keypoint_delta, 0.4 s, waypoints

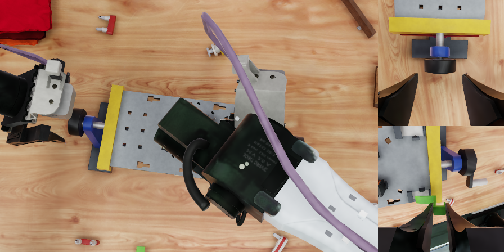R 100 592 84, 30 88 36, 95 -26 -15, 17. L -203 629 169, 70 71 -10, -13 -1 -99, 64. Camera 755, 0 97 24, 100 0 0

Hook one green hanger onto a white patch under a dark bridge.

R497505500518495496486504502 L515513498500502498502499507
